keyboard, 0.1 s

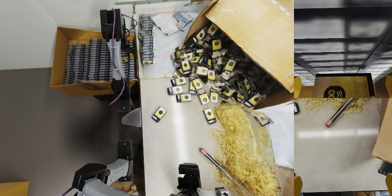R 159 521 -169, 46 89 3, 6 1 -100, 93. L -166 899 537, 3 84 -54, 100 0 6, 93. Camera 837, 0 97 25, 100 0 0

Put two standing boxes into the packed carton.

L> d1 r20 s2 i1
